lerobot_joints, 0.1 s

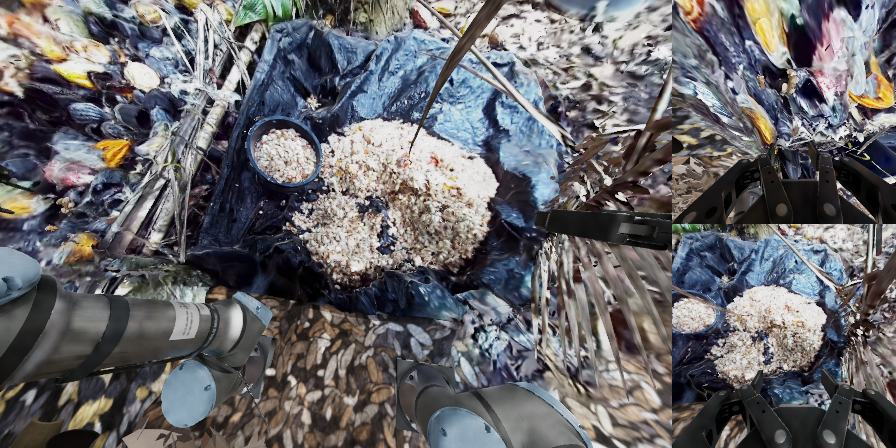R joints -72 -52 -111 -77 82 17, 370 -340 534, 50 1 -87, -2 -100 -3, 88. L joints -21 -100 -73 -99 86 -6, 341 748 467, 5 -5 -100, 96 -26 6, 55. Camera 228 -40 803, 36 11 -93, 13 -99 -7
{"right_j1.pos": -72.4, "right_j2.pos": -52.4, "right_j3.pos": -111.3, "right_j4.pos": -77.4, "right_j5.pos": 82.3, "right_j6.pos": 16.7, "right_grip.pos": 100, "left_j1.pos": -20.9, "left_j2.pos": -100.5, "left_j3.pos": -72.5, "left_j4.pos": -98.6, "left_j5.pos": 86.5, "left_j6.pos": -6.2, "left_grip.pos": 63}

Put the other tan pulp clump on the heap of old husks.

{"right_j1.pos": -72.4, "right_j2.pos": -52.4, "right_j3.pos": -111.3, "right_j4.pos": -77.4, "right_j5.pos": 82.3, "right_j6.pos": 16.7, "right_grip.pos": 100, "left_j1.pos": -24.4, "left_j2.pos": -100.6, "left_j3.pos": -74.9, "left_j4.pos": -96.3, "left_j5.pos": 86.1, "left_j6.pos": -10.3, "left_grip.pos": 63}
